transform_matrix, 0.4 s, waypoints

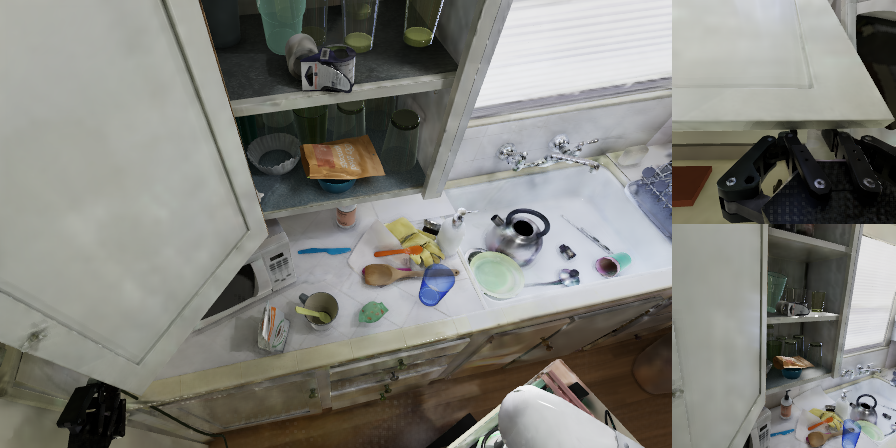R 490 567 411, 91 -41 -5, -6 -1 -100, 36. Camera 171 317 1046, 49 -30 -82, -52 -86 0
matrix: -0.408 -0.055 0.911 0.490 -0.913 -0.007 -0.409 0.567 0.029 -0.998 -0.048 0.411; gripper: 0.036

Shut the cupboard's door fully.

matrix: -0.611 -0.031 0.791 0.387 -0.792 0.016 -0.611 0.447 0.006 -0.999 -0.034 0.411
